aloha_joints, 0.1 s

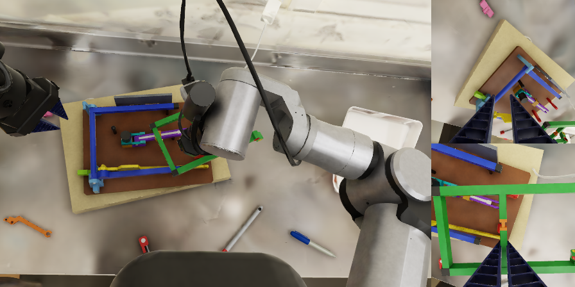R joints -81 -44 57 -105 -73 93 -41, 395 -64 152, 23 9 -97, 46 -89 2, 10. L joints -55 71 -36 -93 92 83 7, 423 244 156, 13 -27 -96, 76 -59 27, 25. Camera 142 10 878, 32 -13 -94, 1 -99 14
[-0.957, 1.238, -0.623, -1.621, 1.614, 1.445, 0.124, 0.24, -1.406, -0.766, 0.992, -1.829, -1.271, 1.615, -0.724, 0.09]

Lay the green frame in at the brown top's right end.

[-0.952, 1.255, -0.628, -1.661, 1.598, 1.451, 0.166, 0.25, -1.439, -0.676, 1.015, -1.766, -1.242, 1.628, -0.634, 0.00]
